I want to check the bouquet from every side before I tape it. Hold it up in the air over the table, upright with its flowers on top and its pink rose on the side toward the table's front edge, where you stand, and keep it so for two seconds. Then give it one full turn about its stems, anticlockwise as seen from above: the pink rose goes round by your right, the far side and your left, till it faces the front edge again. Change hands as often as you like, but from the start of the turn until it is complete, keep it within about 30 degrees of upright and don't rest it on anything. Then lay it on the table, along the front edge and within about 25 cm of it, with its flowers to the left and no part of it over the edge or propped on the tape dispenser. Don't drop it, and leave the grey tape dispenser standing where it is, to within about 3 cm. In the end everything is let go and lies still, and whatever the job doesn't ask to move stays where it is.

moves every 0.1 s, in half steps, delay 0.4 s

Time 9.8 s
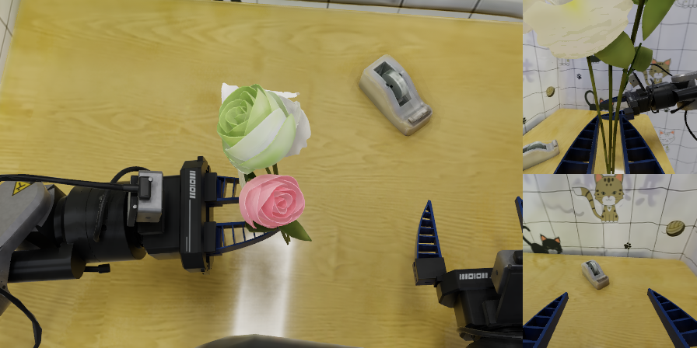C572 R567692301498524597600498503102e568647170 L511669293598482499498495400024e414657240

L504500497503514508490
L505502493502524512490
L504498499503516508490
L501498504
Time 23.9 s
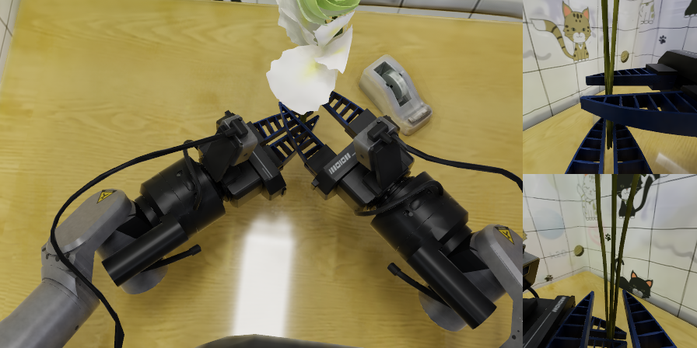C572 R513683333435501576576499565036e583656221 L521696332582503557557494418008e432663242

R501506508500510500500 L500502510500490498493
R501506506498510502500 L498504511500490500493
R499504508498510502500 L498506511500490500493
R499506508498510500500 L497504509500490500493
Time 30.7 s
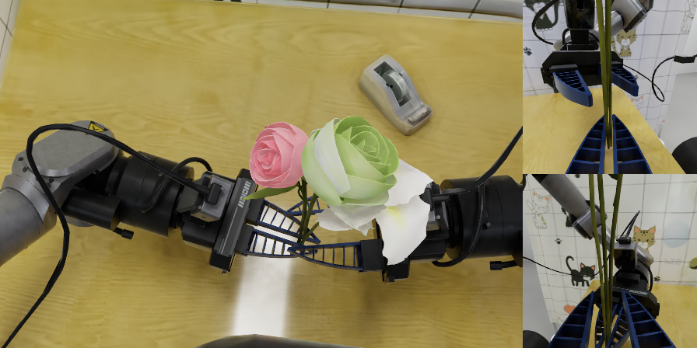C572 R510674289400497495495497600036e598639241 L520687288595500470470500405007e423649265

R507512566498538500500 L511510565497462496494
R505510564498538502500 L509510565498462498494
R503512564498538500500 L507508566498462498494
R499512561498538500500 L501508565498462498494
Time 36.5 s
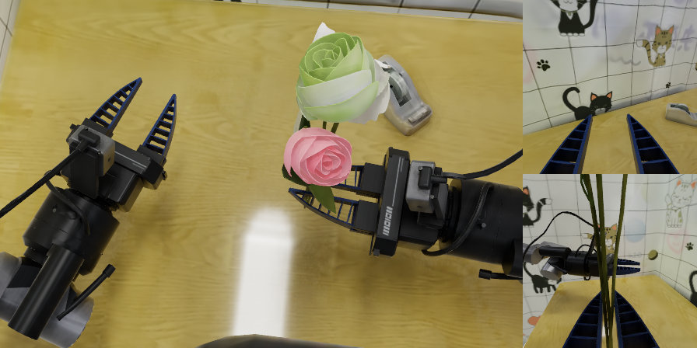C572 R511676301402498519519499598012e600640236 L470686337545499589589500455044e423661215

R499494480500488500490 L490500504
R499496480500488500490 L496502501
R498496486500490500490 L496504501
R498496488500492500490 L496504501
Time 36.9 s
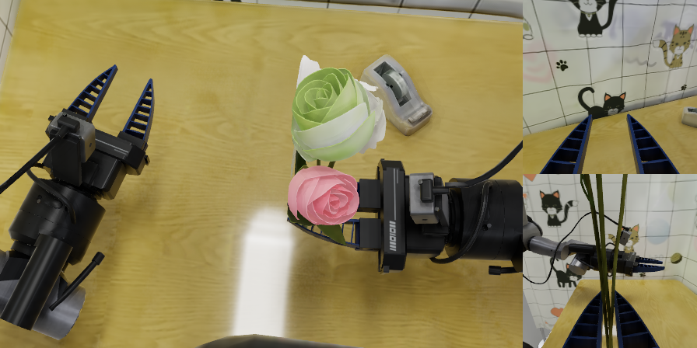C572 R511674293400498504504498600012e600638239 L464685341539500592592500461044e424662215

R498496488 L496502501
R498498488500494500490
R498498488500494500490
R499498492500494500490
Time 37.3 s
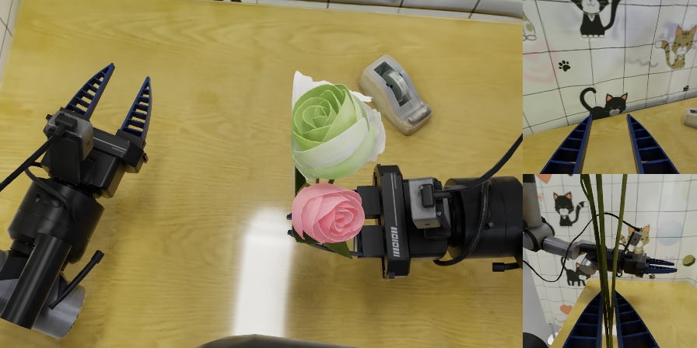C572 R510674290400498496496498600012e600637241 L463684341538500592592500462044e424662215

R497496492
R497498496
hold
hold
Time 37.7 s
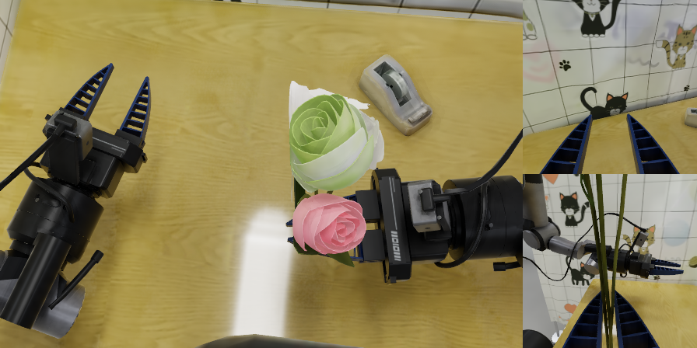C572 R510673287400498492492498600012e600637241 L463685341538500593593500462044e424662215

hold
R500500498498500490490
R502500498499500482490
R509506494499500474490
R513514492498502466490
R518520487497502462490
R522522484498502464490
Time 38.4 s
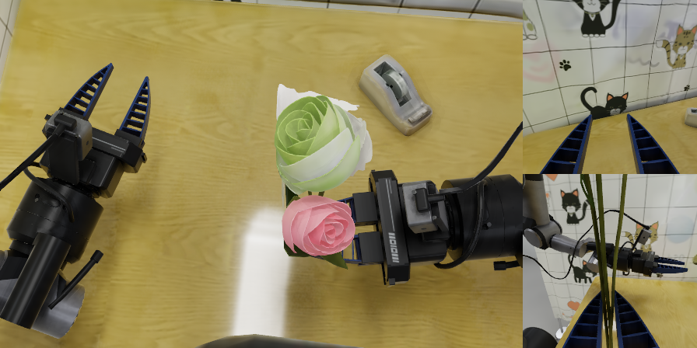C572 R510674287400503492492499600012e602635241 L463685341538500593593500462044e424662215

R527528481500502464490
R529532479500502464490
R531532478498502464490
R535534478497502462490
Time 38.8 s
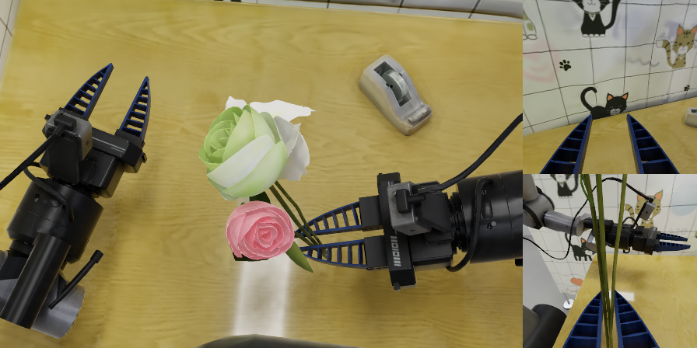C572 R513678285404527493494504600012e610624240 L463685341538500593593500462044e424662215

R537538477497502462490
R534538476498500464490
R532540476498500464490
R533540478498502464490
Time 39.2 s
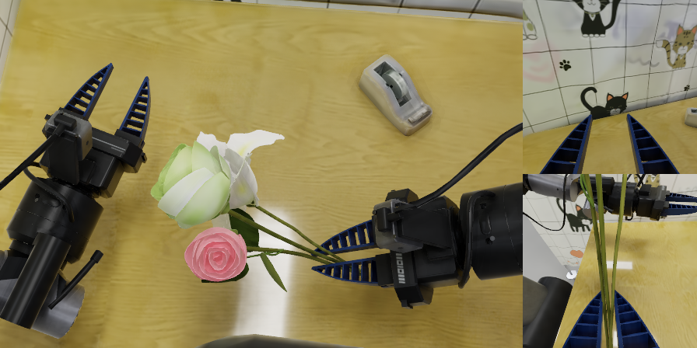C572 R519686281415553495499507600012e615613241 L463685341538500593593500462044e424662215

R531542478498502464490
R529544479498500464490e483488529
R521544478498500464490e478504534
R517546479498500464490
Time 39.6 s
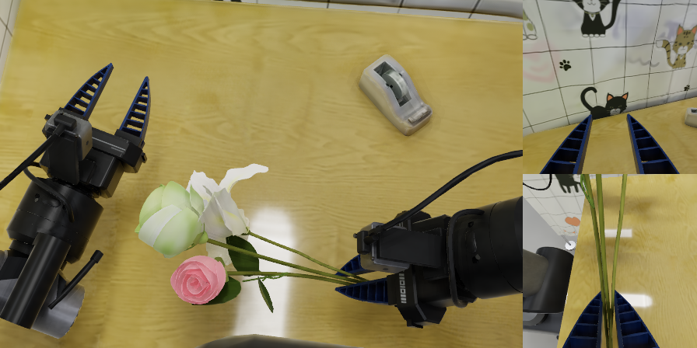C572 R527695276433574495503510599012e615604245 L463685341538500593593500462044e424662215

R511548482498500466490
R508550486496500464490
R502552489496500464490
R499554496498500464490
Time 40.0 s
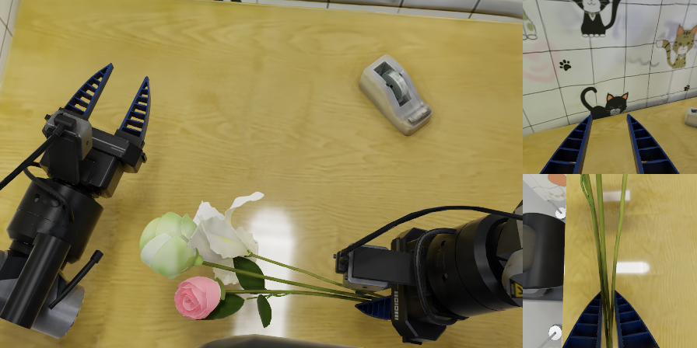C572 R534705273457590495509510599012e611602252 L463685341538500593593500462044e424662215

R497550496498500476490
R494542501498500490490
R502536500499502494490e487536496
R502528498e493532493
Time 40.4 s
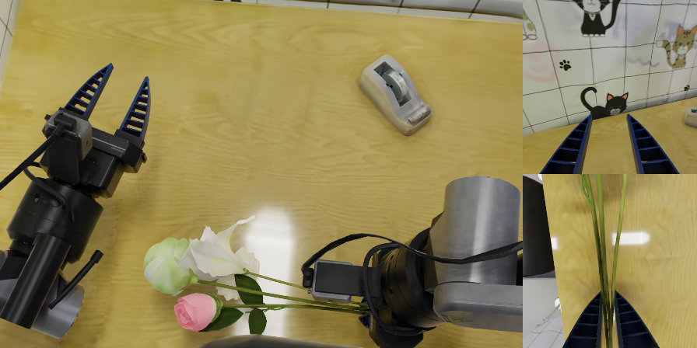C572 R537716270482598493514509599012e601608261 L463685341538500593593500462044e424662215

R497522496
R498518500
R500516500
R500512498
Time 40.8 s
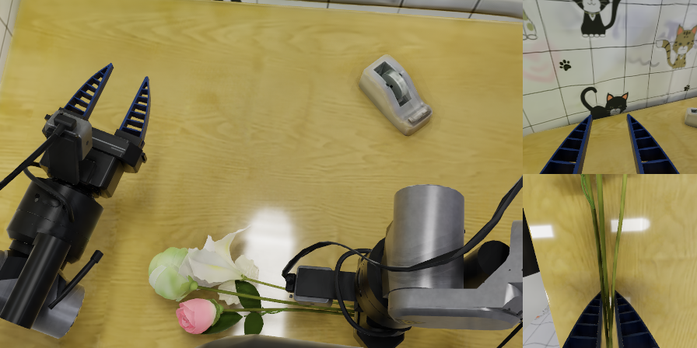C572 R537725270491599492515509599012e594615265 L463685341538500593593500462044e424662215

R500510498
R498510498
R500510500
R500510500
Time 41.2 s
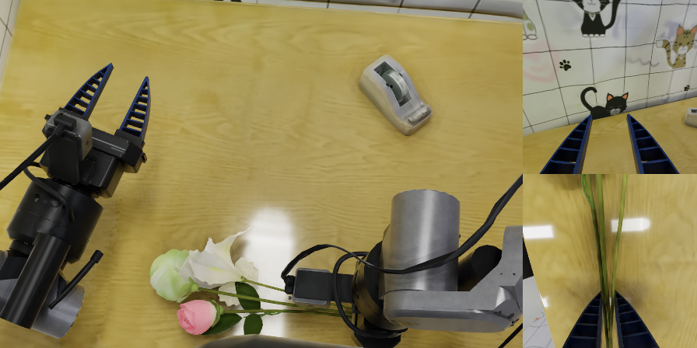C572 R536728270491599492515509598012e593618264 L463685341538500593593500462044e424662215

R500510500e499516492
R500506498500498498515e499514492
R498502498500500498515
R496500501500500500511
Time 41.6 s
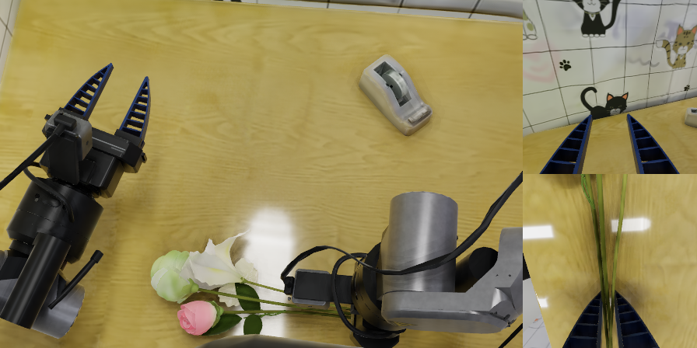C572 R536730270491599492515509598012e592619264 L463685341538500593593500462044e424662215

hold
hold
hold
hold
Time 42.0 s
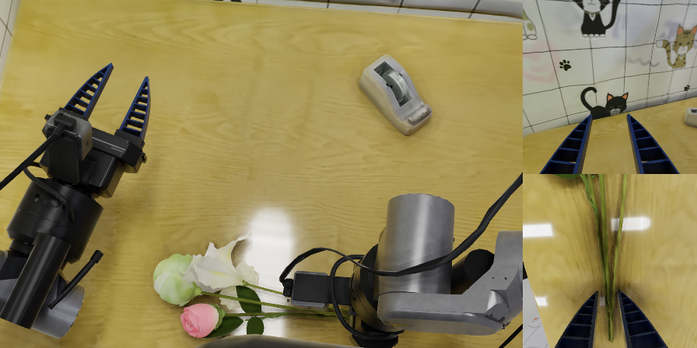C572 R536731270492599492514509599024e592621263 L463685341538500593593500462044e424662215

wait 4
R502490502500502500507
R503480504500502502507
R505456507502500502512
R508434509502500500509
R506420511502500500515
R506416513502500500511
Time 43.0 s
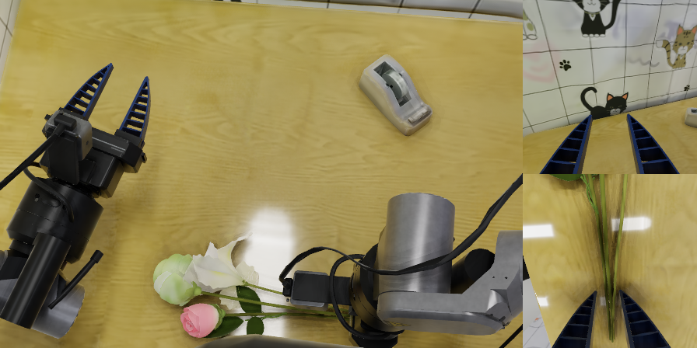C572 R536730270492599492515509598029e593620263 L463685341538500593593500462044e424662215

R506424513502500500506
R506434513
R503462508e515484491
R501486506e509500492
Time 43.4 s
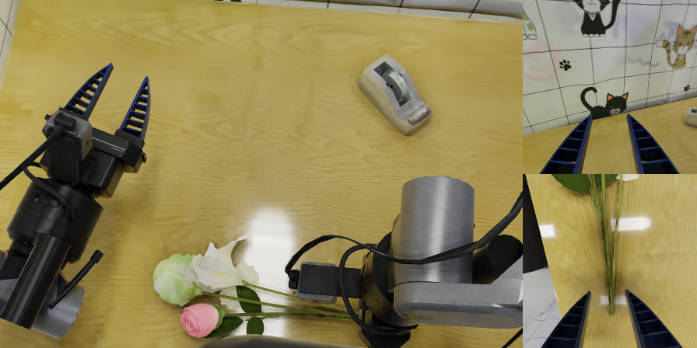C572 R538716270492599492515509598045e597612264 L463685341538500593593500462044e424662215

hold
hold
hold
hold
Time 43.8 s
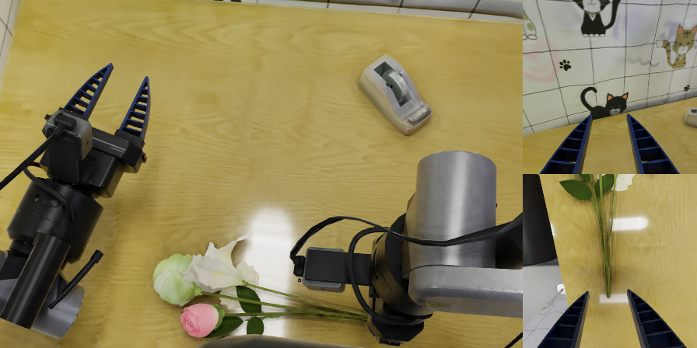C572 R538706272492599493515509598048e599606263 L463685341538500593593500462044e424662215

hold
hold
hold
hold
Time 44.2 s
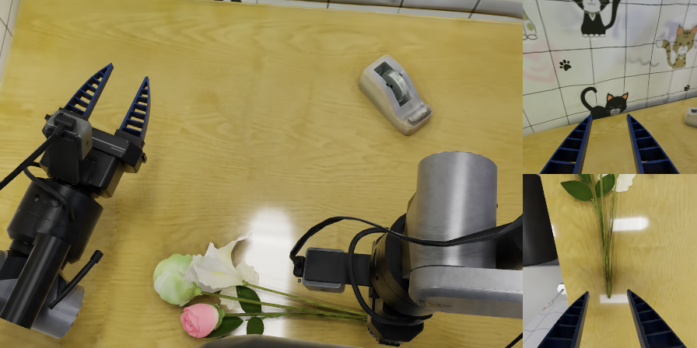C572 R538706272492599493515509598048e599607263 L463685341538500593593500462044e424662215

hold
hold
hold
hold
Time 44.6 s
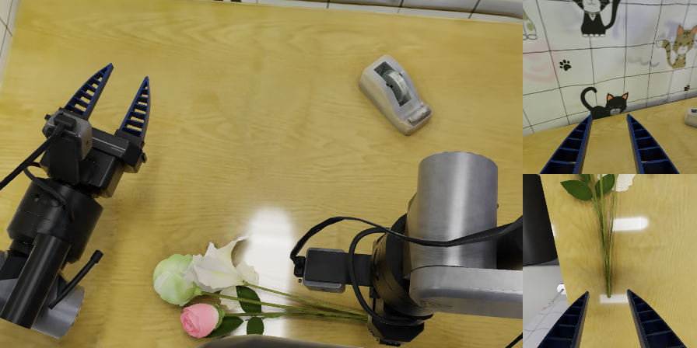C572 R538706272492599493515509598048e600606263 L463685341538500593593500462044e424662215

hold
hold
hold
hold
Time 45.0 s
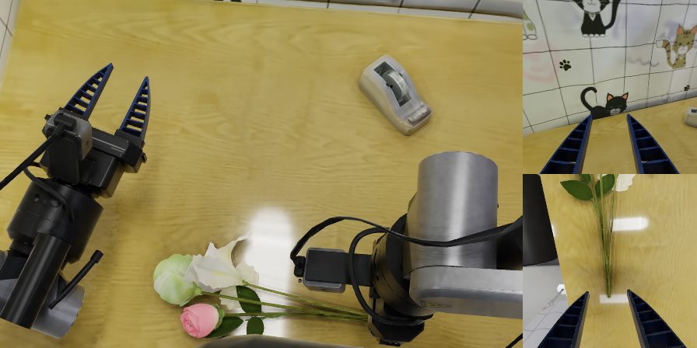C572 R538706272492599493515509598048e600606263 L463685341538500593593500462044e424662215

done
